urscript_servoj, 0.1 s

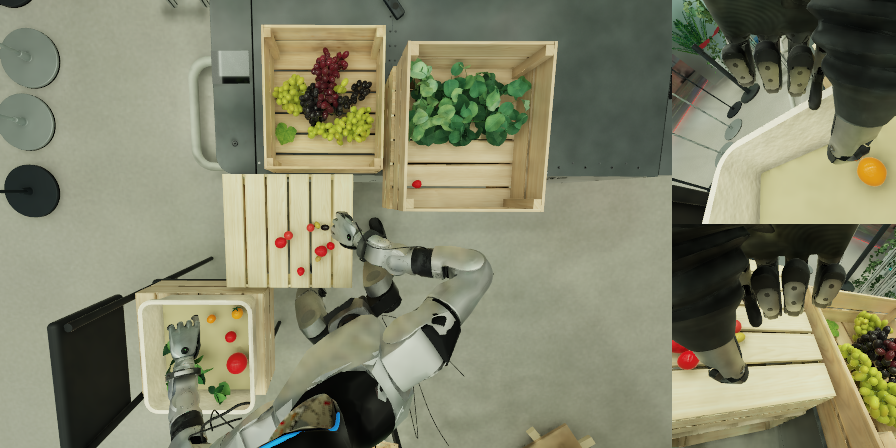R joints -12 -59 59 -21 -71 19 13, 164 -149 248, -15 -3 -99, 80 59 -14, 45, tips -18 63 142, -17 126 146, -20 81 88, -31 82 80, -48 89 77. L joints 7 80 -31 25 63 -3 38, 175 386 266, 6 29 -96, 87 -48 -9, 45, tips 4 64 143, 3 124 144, 11 84 89, 24 88 82, 39 94 78. Camera 252 -172 987, -8 6 -99, -56 -83 0
servoj([-0.2030, -1.0264, 1.0251, -0.3595, -1.2345, 0.3313, 0.2308]) # right
rq_move(114) # right
set_thumb([-0.018, 0.063, 0.142]) # right
set_index([-0.017, 0.126, 0.146]) # right
set_middle([-0.020, 0.081, 0.088]) # right
set_ring([-0.031, 0.082, 0.080]) # right
set_little([-0.048, 0.089, 0.077]) # right
servoj([0.1234, 1.3938, -0.5392, 0.4280, 1.1032, -0.0579, 0.6719]) # left
rq_move(123) # left
set_thumb([0.004, 0.064, 0.143]) # left
set_index([0.003, 0.124, 0.144]) # left
set_middle([0.011, 0.084, 0.089]) # left
set_ring([0.024, 0.088, 0.082]) # left
set_little([0.039, 0.094, 0.078]) # left

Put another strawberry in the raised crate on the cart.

servoj([-0.2189, -0.9293, 1.0779, -0.3250, -1.3247, 0.3488, 0.2710]) # right
rq_move(54) # right
set_thumb([-0.015, 0.055, 0.143]) # right
set_index([-0.013, 0.137, 0.145]) # right
servoj([0.1416, 1.4685, -0.5182, 0.2651, 1.0728, -0.0851, 0.6019]) # left
rq_move(111) # left
